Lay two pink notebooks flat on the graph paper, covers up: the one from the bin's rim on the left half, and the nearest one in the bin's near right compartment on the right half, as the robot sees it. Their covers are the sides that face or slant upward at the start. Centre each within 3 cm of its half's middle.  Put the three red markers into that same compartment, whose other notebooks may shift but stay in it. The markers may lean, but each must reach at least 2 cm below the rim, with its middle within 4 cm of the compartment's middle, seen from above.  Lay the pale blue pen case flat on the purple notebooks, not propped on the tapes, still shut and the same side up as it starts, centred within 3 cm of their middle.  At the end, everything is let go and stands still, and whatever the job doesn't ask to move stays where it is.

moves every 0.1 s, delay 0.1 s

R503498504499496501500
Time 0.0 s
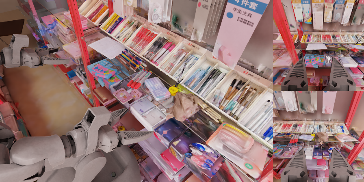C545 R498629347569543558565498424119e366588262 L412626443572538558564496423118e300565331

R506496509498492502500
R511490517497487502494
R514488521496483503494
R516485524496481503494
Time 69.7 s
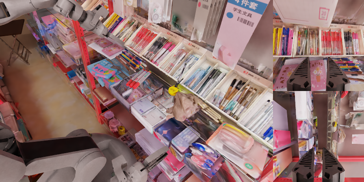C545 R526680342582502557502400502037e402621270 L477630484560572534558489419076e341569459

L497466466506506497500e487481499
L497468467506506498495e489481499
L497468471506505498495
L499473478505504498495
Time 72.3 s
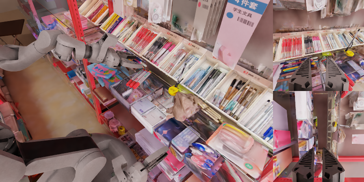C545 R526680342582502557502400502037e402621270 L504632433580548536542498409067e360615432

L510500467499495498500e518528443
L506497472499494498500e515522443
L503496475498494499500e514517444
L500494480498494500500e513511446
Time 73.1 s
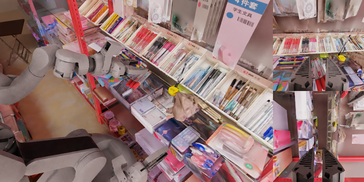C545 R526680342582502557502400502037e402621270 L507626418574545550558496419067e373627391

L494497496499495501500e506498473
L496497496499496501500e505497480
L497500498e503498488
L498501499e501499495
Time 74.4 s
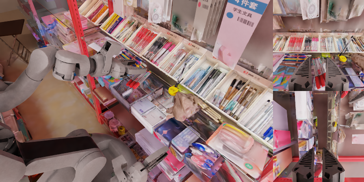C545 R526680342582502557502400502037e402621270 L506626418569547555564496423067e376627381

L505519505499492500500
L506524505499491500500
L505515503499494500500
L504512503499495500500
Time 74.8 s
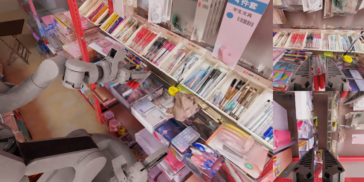C545 R526680342582502557502400502037e402621270 L508634420563549561571496430067e377626378

L504512504500495500500
L504512504500496500500
L502506503
L501504503500498499500
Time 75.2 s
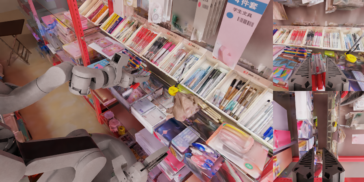C545 R526680342582502557502400502037e402621270 L509639420560549563574496433067e379625377

L501505504
L501506503500498499500
L501506503e501499495
L501504502
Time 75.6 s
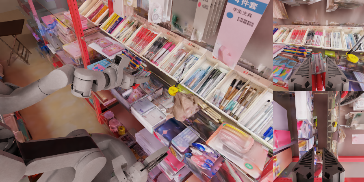C545 R526680342582502557502400502037e402621270 L509641421559548565575496435067e379625377

L500502500499499500495
L500500501500499500495
L500500502500499500494
L500500502500499500494
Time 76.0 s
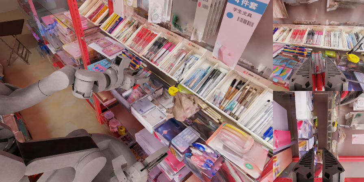C545 R526680342582502557502400502037e402621270 L509641421558549565576496435061e379625376

L500500502500499500494
L500499502500500500494
L500499501500500500494
L500499501500500500494
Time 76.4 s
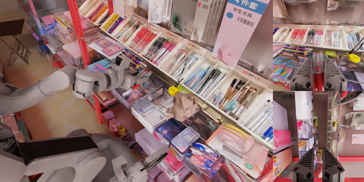C545 R526680342582502557502400502037e402621270 L509641421558549565576496435050e379625376

L500500500500500500494
L500501500500500500494
L500501500500500500494
L500501500500500500494
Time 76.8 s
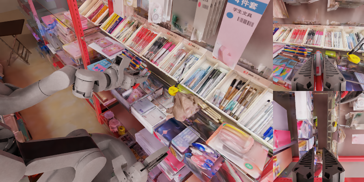C545 R526680342582502557502400502037e402621270 L509641421558549565576496435040e379625376

L500501500500500500494
L500500500500500500494
L500500500500500500494
L500500500500500500494
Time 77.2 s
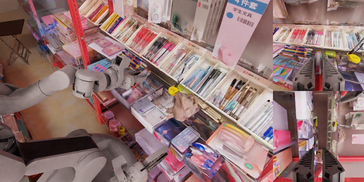C545 R526680342582502557502400502037e402621270 L509641421558549565576496435032e379625376

L500500500500500500494
L500500500500500500495
L500500500500500500507
L500497500
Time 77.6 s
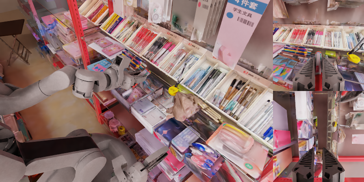C545 R526680342582502557502400502037e402621270 L509641421558549565576496435031e379625376

L500493499
L500493499
L500496499
L500498499
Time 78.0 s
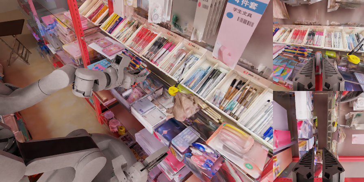C545 R526680342582502557502400502037e402621270 L509640421558549565576496436031e379625375

L500498499
L500498499
L500498499
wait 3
L501496501500504500500
L502493501499508500500
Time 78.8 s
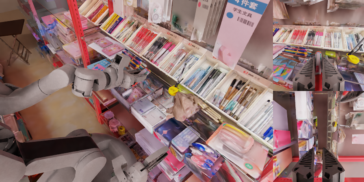C545 R526680342582502557502400502037e402621270 L510639421559549564575496434031e379625377

L501492501499511501500
L500490500499512501500
L487492492500513501500
L474495484500513500500
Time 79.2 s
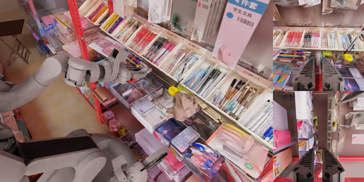C545 R526680342582502557502400502037e402621270 L508634420569550553563496423031e373627381

L466502481500511500500e455508502
L465505482500510500500e454505501
L468507485500508501500
L467507487501507501500
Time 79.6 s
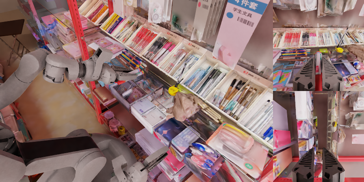C545 R526680342582502557502400502037e402621270 L496634413576549543552495415031e357629384

L465507486500507500500
L466507485500507500500
L470515490500506500500
L473524495500506499500
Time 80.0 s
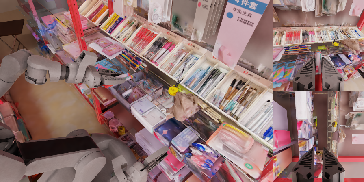C545 R526680342582502557502400502037e402621270 L483637408579548537544496410031e340627388

L476526497500505499500
L483530500500504500500
L490535505
L493536507500501500500
